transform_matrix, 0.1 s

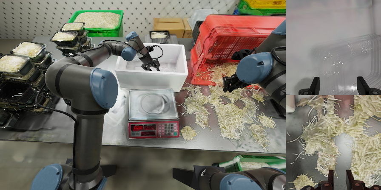R 420 -420 254, 0 0 -100, 0 -100 0, 22. L 693 -65 80, -15 -55 -82, -21 -79 57, 60. Camera 78 -9 742, 52 4 -86, 5 -100 -2
right matrix: 1.000 -0.003 -0.001 0.420 -0.003 -1.000 -0.004 -0.420 -0.001 0.004 -1.000 0.254; gripper: 0.022
left matrix: 0.966 -0.213 -0.148 0.693 -0.259 -0.793 -0.552 -0.065 0.000 0.572 -0.821 0.080; gripper: 0.060

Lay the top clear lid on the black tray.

right matrix: 1.000 -0.002 -0.001 0.420 -0.002 -1.000 -0.005 -0.420 -0.001 0.005 -1.000 0.254
left matrix: 0.966 -0.212 -0.149 0.693 -0.260 -0.792 -0.552 -0.066 -0.001 0.572 -0.820 0.076
